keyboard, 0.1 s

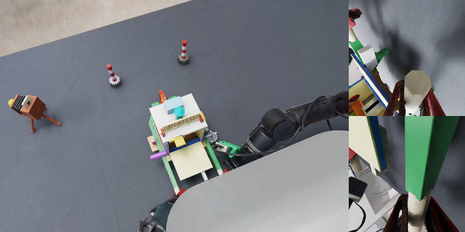R 142 722 110, -53 68 -51, 66 71 25, 14. L 15 723 87, 39 63 67, -65 70 -28, 14. Camera 783, 0 91 41, 100 0 0

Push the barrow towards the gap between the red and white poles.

R> r4 w1 k1 x14 L> r4 w1 k1 x14
